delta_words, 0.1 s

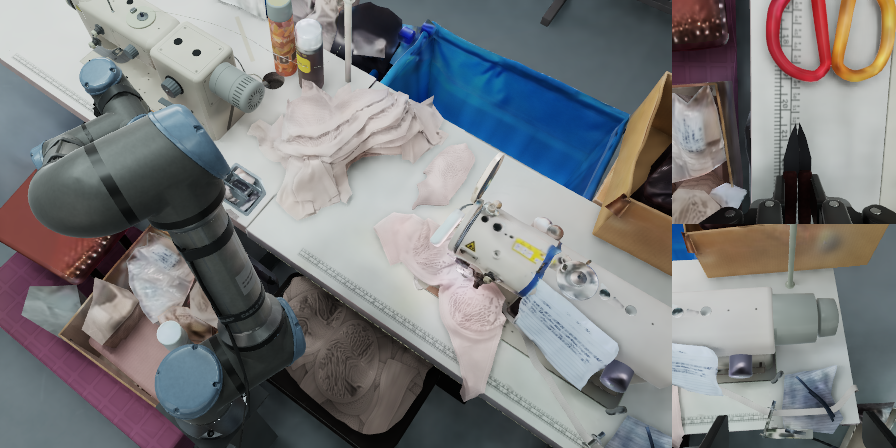R 511 776 63, 31 87 38, 79 -1 -62, 88. L -419 1164 760, 9 99 12, 56 -15 81, 20. Camera 1208, 0 90 43, 100 0 0

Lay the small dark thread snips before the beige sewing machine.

R right 0 open 1 L down 8 near 1 cw 1 close 20
